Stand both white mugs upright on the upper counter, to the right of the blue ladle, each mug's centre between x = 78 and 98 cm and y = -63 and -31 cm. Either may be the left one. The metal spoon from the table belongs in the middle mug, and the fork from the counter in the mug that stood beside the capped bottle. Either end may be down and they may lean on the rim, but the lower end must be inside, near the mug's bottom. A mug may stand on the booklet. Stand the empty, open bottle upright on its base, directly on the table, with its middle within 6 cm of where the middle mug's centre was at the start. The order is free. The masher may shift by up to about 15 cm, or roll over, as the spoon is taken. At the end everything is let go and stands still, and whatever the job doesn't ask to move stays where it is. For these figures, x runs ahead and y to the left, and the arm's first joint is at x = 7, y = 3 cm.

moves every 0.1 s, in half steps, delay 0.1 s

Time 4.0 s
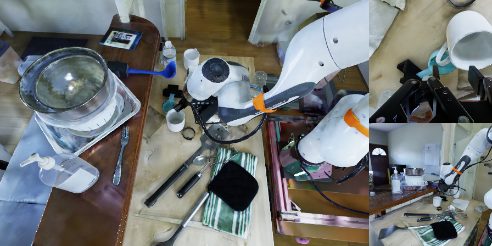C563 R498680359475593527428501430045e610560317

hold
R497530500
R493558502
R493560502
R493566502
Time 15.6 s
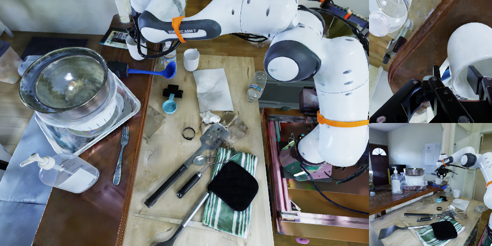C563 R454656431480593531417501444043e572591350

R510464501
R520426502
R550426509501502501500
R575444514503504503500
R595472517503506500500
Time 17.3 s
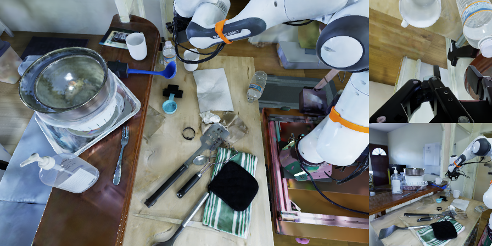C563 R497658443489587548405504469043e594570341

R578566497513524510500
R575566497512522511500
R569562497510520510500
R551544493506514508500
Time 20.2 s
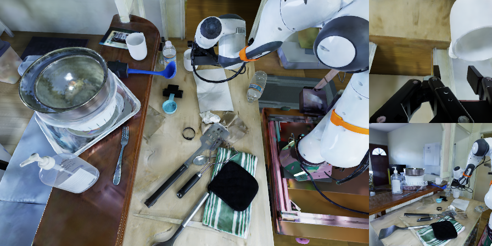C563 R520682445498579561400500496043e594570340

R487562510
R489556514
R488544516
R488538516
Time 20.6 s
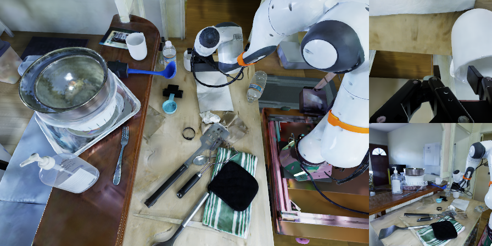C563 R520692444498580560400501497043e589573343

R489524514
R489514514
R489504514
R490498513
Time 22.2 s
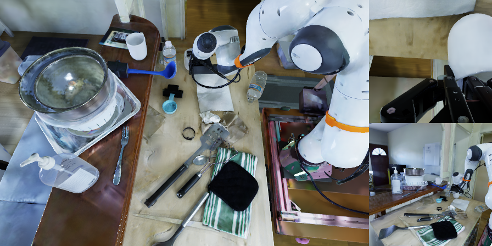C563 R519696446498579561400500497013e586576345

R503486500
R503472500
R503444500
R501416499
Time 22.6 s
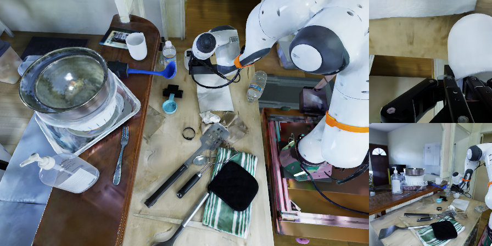C563 R519696447499579562400501498013e586576344

R499418496
R497430492
R498448487
R503464486494498503490
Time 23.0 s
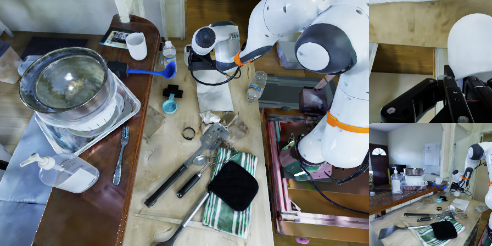C563 R519689448500578563400502498013e588574343

R504472484494498503490
R504472484494498503490
R505474486
R507480487
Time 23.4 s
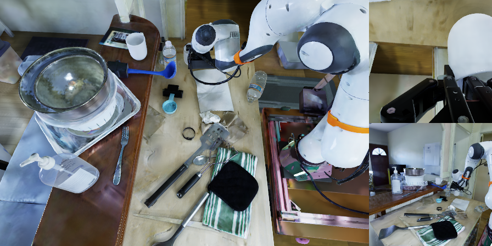C563 R518687448499578562400501498013e589574343

R507488490
R506498494
R501504499
R499506501
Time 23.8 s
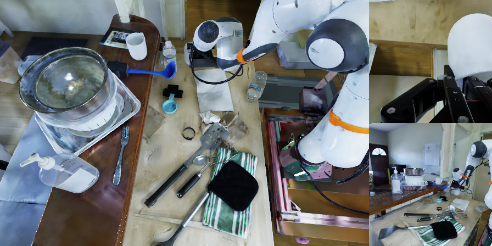C563 R519685446498579561400500497013e591572342

R496504504
R496504504
R494502506
R494502506
R494502506
R494502506
R494502506
R481470529500496500490
R465436550501492501490
R450408569501490501490
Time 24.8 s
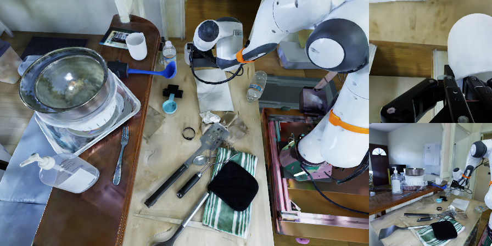C563 R518684447498580560400500496013e592572342

R443394576501490501490
R433394572501490501490
R426400568501490501490
R413408561501486501490
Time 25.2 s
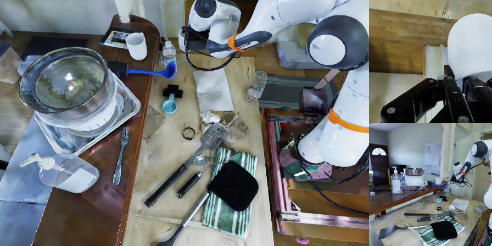C563 R511668457494580560400498491013e592572344

R403416560501484501490
R400432551501484499490
R402446544501484499490
R407458538501484499490
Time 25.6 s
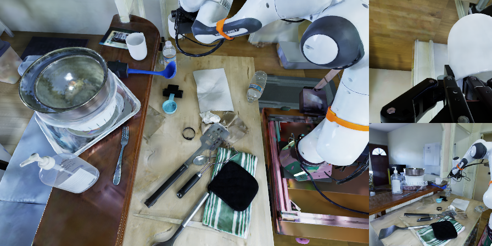C563 R498654463488580559401497484013e590575347

R404470530501484499490
R401476527504482499490
R403480523504482499490
R398490519503480497490
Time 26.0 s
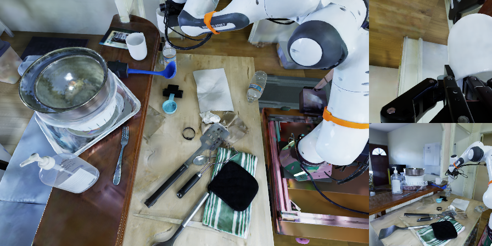C563 R485649465483580558403498475013e585580351

R396496516503480497490
R398500516503480497490
R407510516503482500490
R421518515503486500490
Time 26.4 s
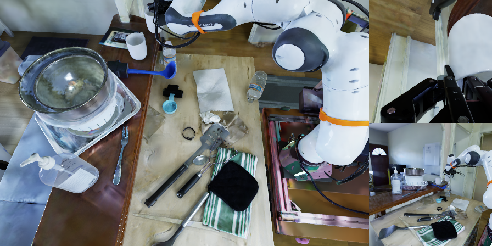C563 R471648464478580556407499464013e579588354

R435522515503488500490
R447522515504490499490
R455516512503492500490
R463512509503494500490
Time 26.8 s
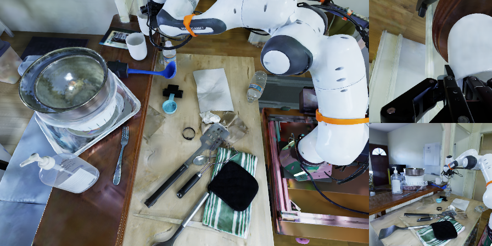C563 R463651465475580555409500459013e575595357

R472512506
R480514506
R486512503
R489514503
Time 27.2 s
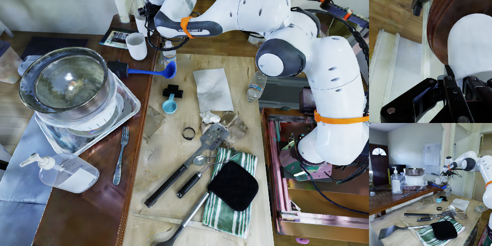C563 R460653466474580555410500457013e573599359

R489514503
R489512503
R489508503503500500530
R489504503503500500530
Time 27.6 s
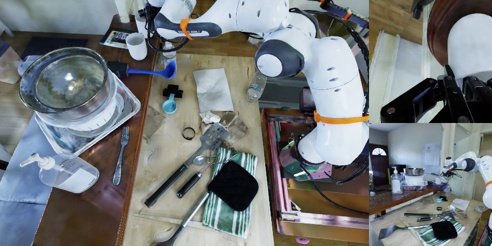C563 R460655466474580554410500457013e573599359

R489502503503500500528
R490508502503500500519
R493516499501500499510
R493516499
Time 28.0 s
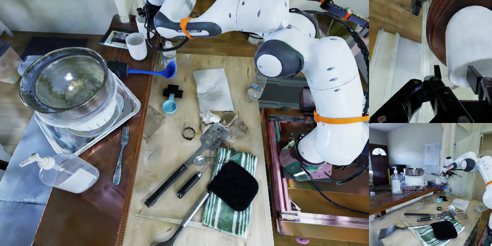C563 R460654466474579555410500457042e572600359

R494512500
R497504503
R500500503
R501496504
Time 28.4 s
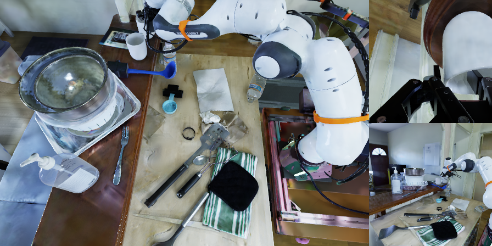C563 R459656466474580554410500456042e572601359

R503496503
hold
hold
hold
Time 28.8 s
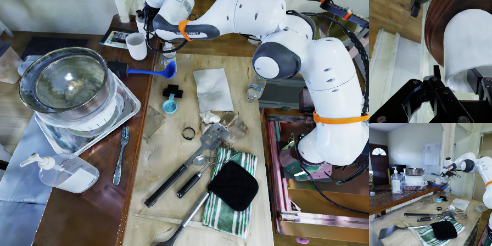C563 R459655466474579555410501457042e571601359

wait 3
R506464491
R510426481500498500500
R522426454499496499500
R537440427499494496500
R551466404494492492500
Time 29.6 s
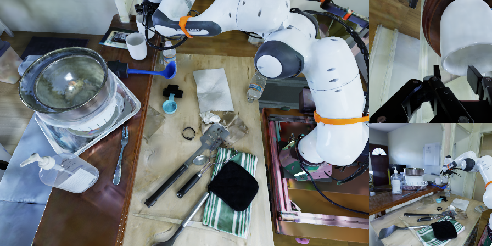C563 R458648465472578556410499456042e573598357

R560488391494492492500
R566496386494490492500
R569502386496490493500
R570506384496490493500
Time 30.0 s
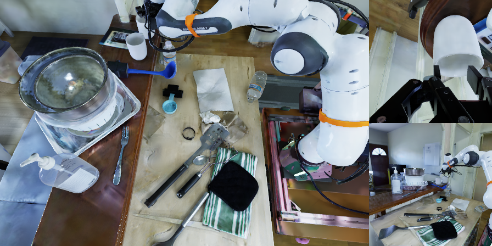C563 R462644453472579554412501453042e578586351

R570510381496488493500
R567510381496488493500
R566514380497486494500
R564514382497486494500
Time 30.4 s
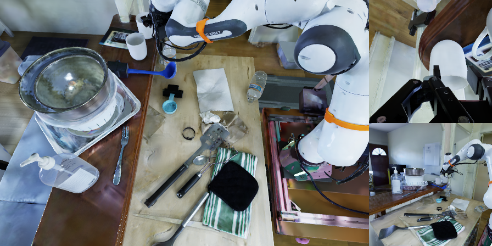C563 R468645440472581551414503449042e585576344

R563516383497486494500
R560518383496484493500
R559520384496484493500
R556520387497482494500
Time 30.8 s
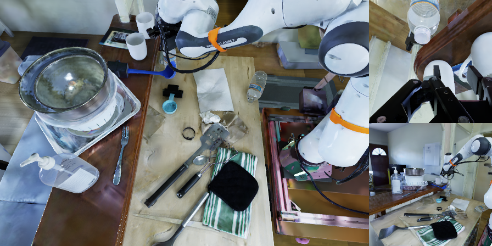C563 R474648426471583548417504444042e592569337

R555522389498480493500
R553524390500478492500
R553524393498478490500
R552526394498476490500
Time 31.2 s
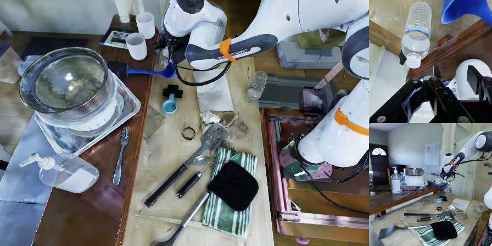C563 R479652411471585544421505438042e598565331

R552528394498476490500
R551528396498474490500
R549530394497474492506
R548532396496474490506
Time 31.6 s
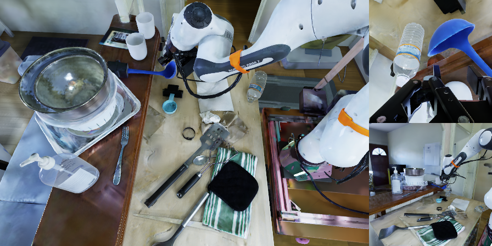C563 R484657398471587541428508431043e603562326

R546532397496474490500
R545534399496472490500
R544534397496472490500
R544536400496472490500
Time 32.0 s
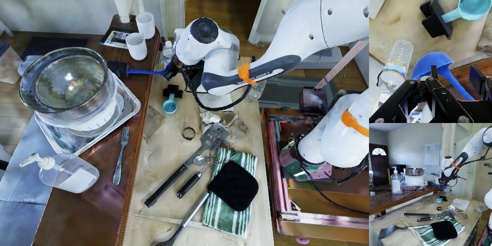C563 R488663385471589536437511423048e607561323

R544536400494472489500
R544536400494470489500
R541536403494470489500
R541536403494470489505
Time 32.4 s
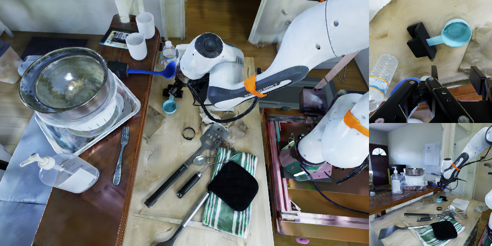C563 R492670372473592530448512416048e609560320

R539536405494468489505
R541536406494468489500
R539536407494466489500
R539538407494466489500
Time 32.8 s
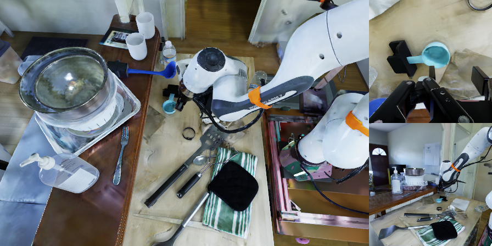C563 R496677359476594523461513409054e611559318

R538538409494466489500
R538538409494466489500
R538538409494464489500
R538536412493464487500
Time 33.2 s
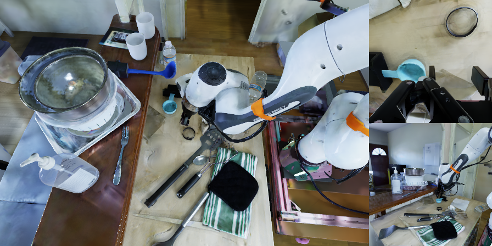C563 R500684346479596517477512404054e611559316

R538538412494464486500
R538538412493462485500
R537538413493464485500
R537542413493464482500
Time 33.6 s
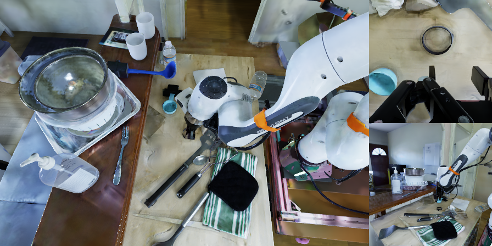C563 R504690334483598511494510401054e610559315

R537542413493462482500
R530530437494472486500
R529528442494472486500
R527526446494474486500
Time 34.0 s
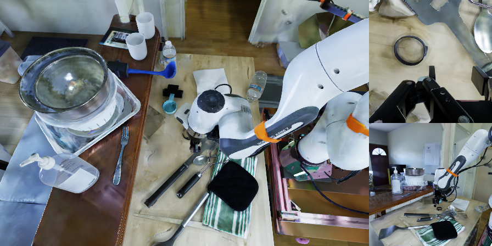C563 R508696323489599507510508401054e608560314

R529524444494474486500
R522516457494480489500
R521514461494482489500
R518512467496484490500
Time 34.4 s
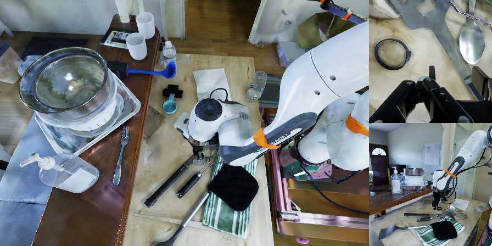C563 R511699316494600504521506402054e606560314

R515510467494486492500
R512508467494486492500
R512506470494488492500
R511506472496488493500
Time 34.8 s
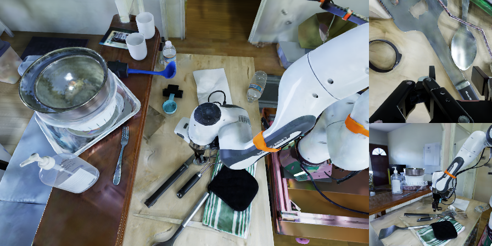C563 R513701313497600503527504404054e605561313

R509506470496488493500
R509506470496488493500
R507502476496490493500
R504500482496492496500
